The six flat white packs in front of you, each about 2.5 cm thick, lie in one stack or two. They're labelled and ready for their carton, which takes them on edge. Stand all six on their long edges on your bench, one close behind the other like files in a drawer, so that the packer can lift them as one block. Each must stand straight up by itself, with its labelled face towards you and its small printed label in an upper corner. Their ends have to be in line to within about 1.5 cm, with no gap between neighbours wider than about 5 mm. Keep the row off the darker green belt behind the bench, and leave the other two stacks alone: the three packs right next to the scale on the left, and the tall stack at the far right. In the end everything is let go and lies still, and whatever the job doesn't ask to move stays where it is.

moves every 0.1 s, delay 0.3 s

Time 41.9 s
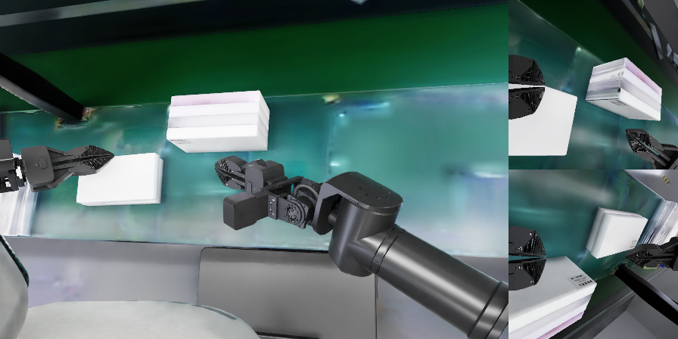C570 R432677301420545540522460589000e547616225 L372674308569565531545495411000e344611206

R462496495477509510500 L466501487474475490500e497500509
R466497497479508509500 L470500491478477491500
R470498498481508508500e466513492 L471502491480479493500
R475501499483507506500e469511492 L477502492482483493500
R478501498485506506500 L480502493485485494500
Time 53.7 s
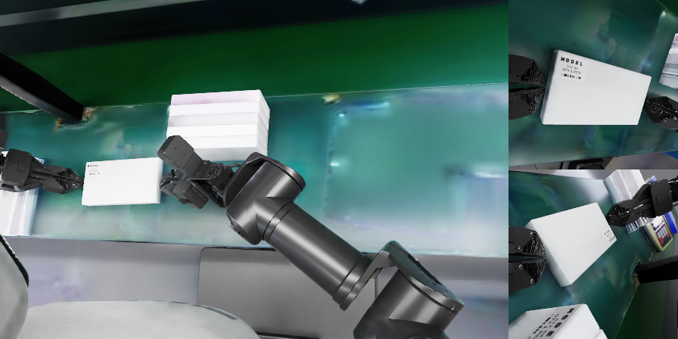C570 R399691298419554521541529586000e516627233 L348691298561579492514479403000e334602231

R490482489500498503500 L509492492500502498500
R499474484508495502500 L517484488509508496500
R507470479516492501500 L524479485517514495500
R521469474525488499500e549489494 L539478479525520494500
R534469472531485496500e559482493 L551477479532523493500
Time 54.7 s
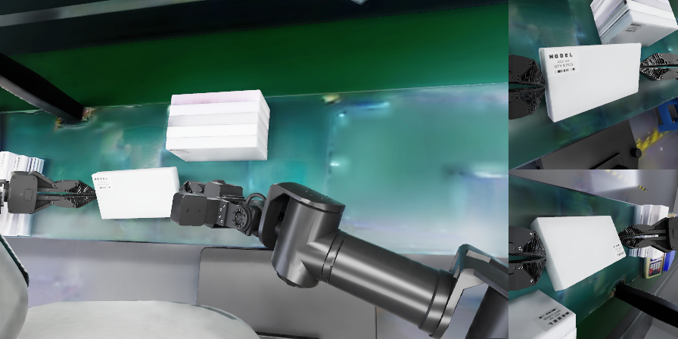C570 R423677287420551532515465592000e547615229 L372679288567573510471539413000e333599210

R550487501536484489500e533465489 L571485510538518499500
R542493511533486488500e521475493 L563486523535516500500
R534498518529488489500 L556485531533514500500
R517497521523490492500 L540487533526511500500e513511509
R506499522518492493500 L529490530521510500500e492499510
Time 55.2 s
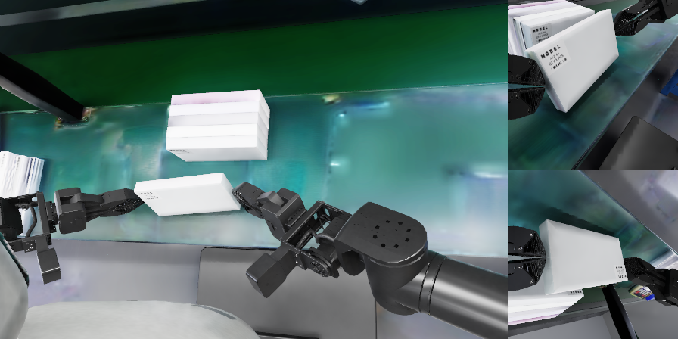C570 R454673289424547545478416550000e567598225 L403678288572563528445577468000e349613201

R496497514509495498500 L520496515511508500500
R492496508502497501500 L515498505502504498500
R489493502500498503500 L512497500500502497500
R488492499501498503500 L511497497500502497500
R487493496501498503500 L511497495499502497500
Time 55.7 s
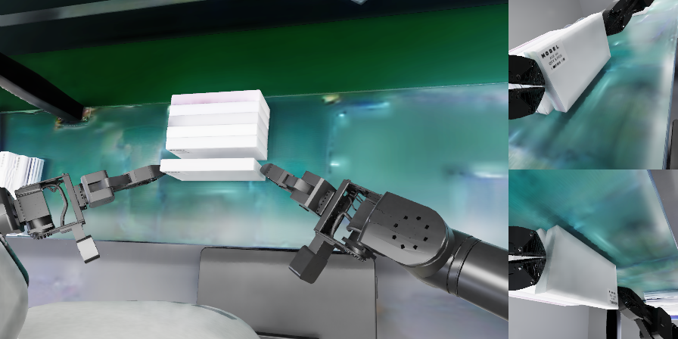C570 R463676299426546548461411525000e569594227 L412676302574555538441581499000e355619205

R487492496500498503500 L511497495499502497500
R488492496500498503500 L511496495500502498500
R488492495500498503500 L511496494500502498500
R488492495500498503500 L511496494499502497500
R488493495500498503500 L511496494499502497500
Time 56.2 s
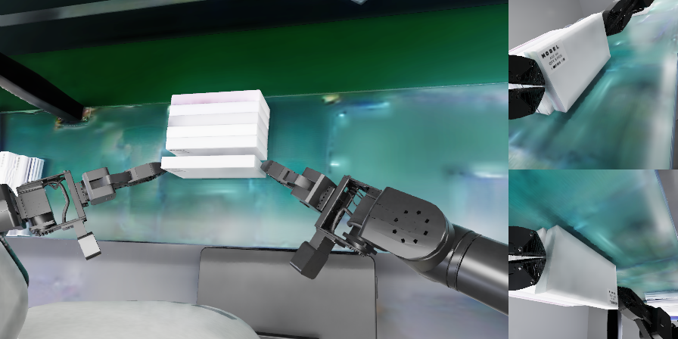C570 R463675299426546549461411525000e569594227 L412676303574555538441581499000e355619206

R488493495500498503500 L511496494500502497500
R488492495500498503500 L511496495500502497500
R488492495500498503500 L511496494500502497500
R488492495500498503500 L511496494499502497500
R488492495500498503500 L511496494499502497500
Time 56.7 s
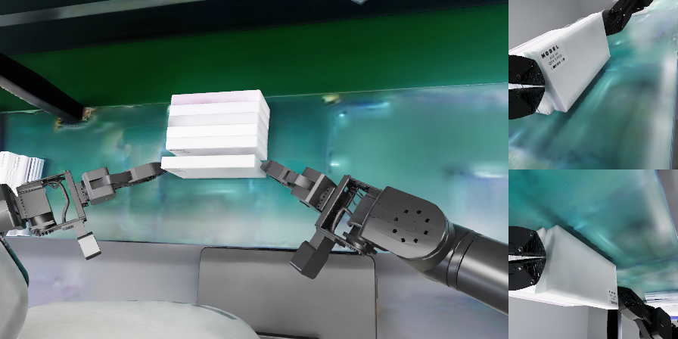C570 R463676299426546548461411525000e569594228 L412676303574555538441581499000e355619206

R488492495500498503500 L511496494500502497500
R488492495500498503500 L511496495500502497500
R488492495500498503500 L511496495499502497500
R488492495500498503500 L511496494499502497500
R487495499500499503500 L511498498499502498500
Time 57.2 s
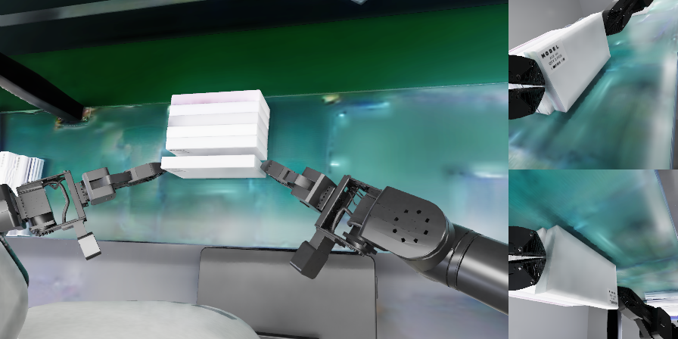C570 R463676299426546548461411525000e569595228 L412676303574555538441581499000e355619206

R487497503499499503500 L510500502498502498500
R487499506498499503500 L510501506498502497500
R487500508499498503500 L511502507498503497500
R487499506500498503500 L511502504499503497500e493498513
R487497505500499503500 L511500502499502497500e493497508
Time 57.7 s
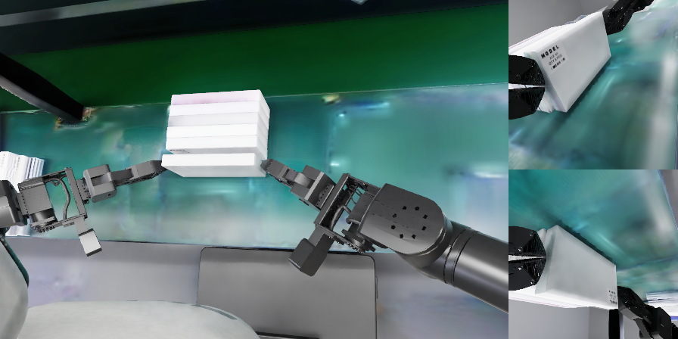C570 R463678302426547548462412527000e568596229 L411678306574556537441580497000e354619209

R487496501500498504500 L511501498499502498500
R487496498500498504500 L511501497500502498500
R491497498500499502500 L507501497
R495499499500499500500 L504502498499501499500
R499500499 L500503498
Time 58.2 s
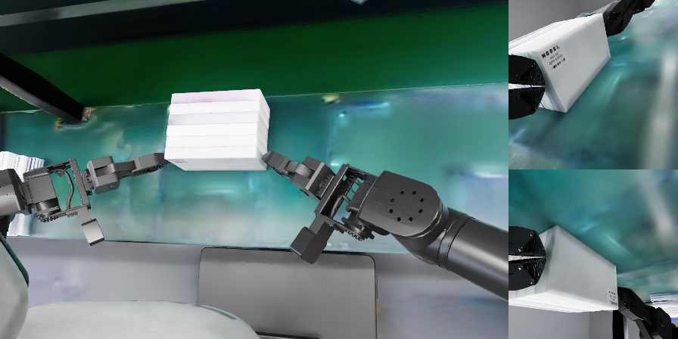C570 R463680305425546548463411527000e566597231 L411679309574556537441580497000e353619213

R503500499500500500500 L496502499500500501500
R506499500 L493501499
R508498500 L491500499
R504498500 L493501499
R500498501 L496502498
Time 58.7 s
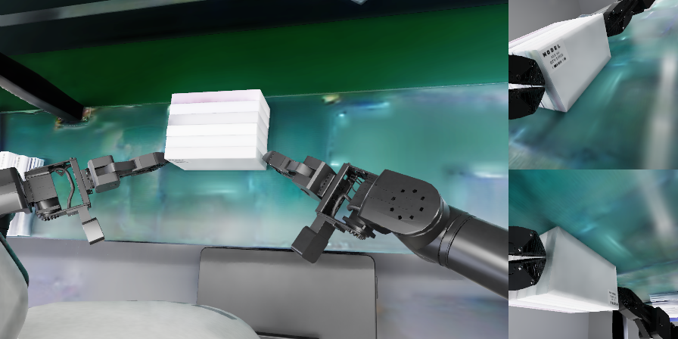C570 R464680305425547548462412527000e566597231 L410680309575556536441581497000e352619214

R498498500 L498502498
R498498500 L498502499
R498498500 L498502499
L498502499
hold
hold
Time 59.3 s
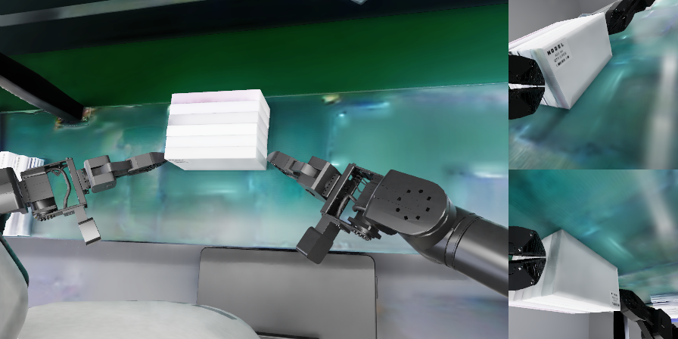C570 R465680305425547548462412527000e567596230 L409680309574556536441580497000e351618214

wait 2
R511495499500500500540 L489495499499500500540
R522490498500500500540 L478490498499500500540
R535485495500500500540 L466483497500500500540
R538479492500500500540 L461479494501500500540
R538474490500500499540 L461474491501499501540e471473490
R533470486500500499540 L466470487500500501540e471470487
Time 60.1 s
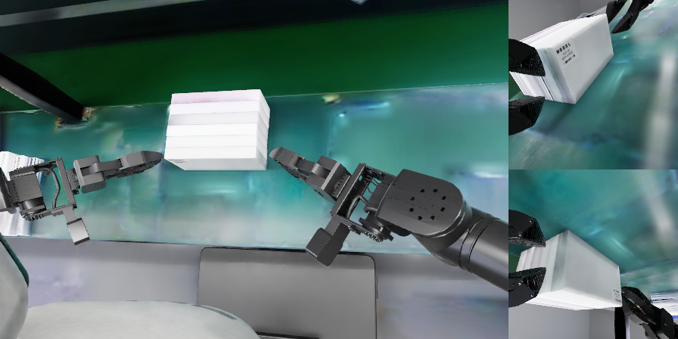C570 R472675303425545547463411527039e571589228 L402676308575556535441581497038e347614213

R526469484500500499529 L472472484499501501529
R520470483500500500516 L478470485500500501516
R512478487500500500506 L485478489500499501506
R507487491 L491486493e487480490
R503494495 L497494496e489484495
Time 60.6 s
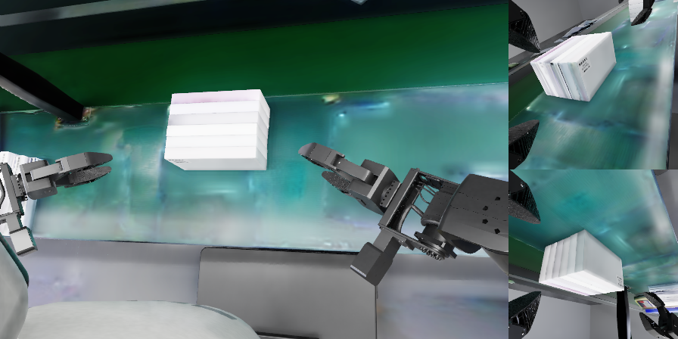C570 R488660296425546548463411527092e579573221 L386661302575556535441581497091e336603209

R502498499 L499500496
hold
hold
hold
hold
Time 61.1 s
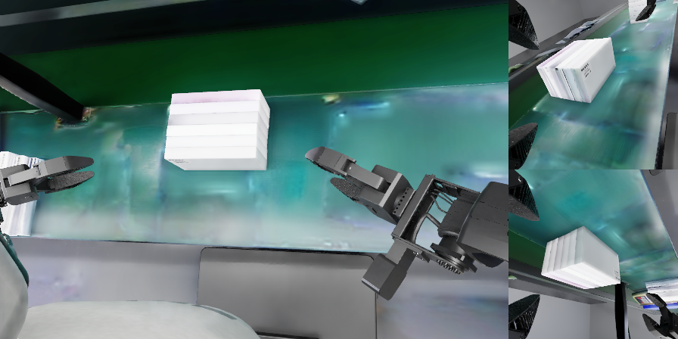C570 R489657294425546548463411527093e581566218 L383657300574557536441580496092e332598206

hold
hold
hold
hold
hold
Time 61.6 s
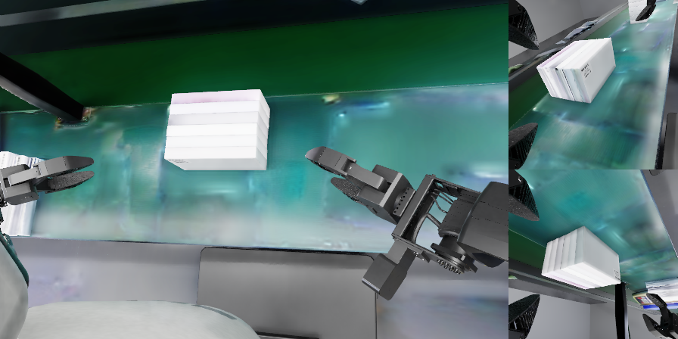C570 R489657294425546548463411527093e581566218 L383657300574557536441580496092e332598206

hold
hold
hold
hold
hold
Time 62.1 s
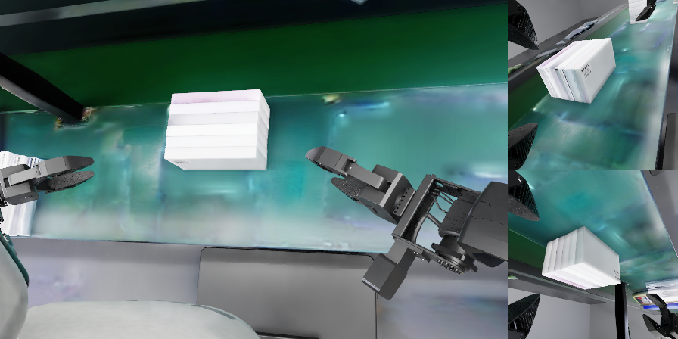C570 R489657294425546548462411527093e581566218 L383657300574556536441580496092e332598206

done
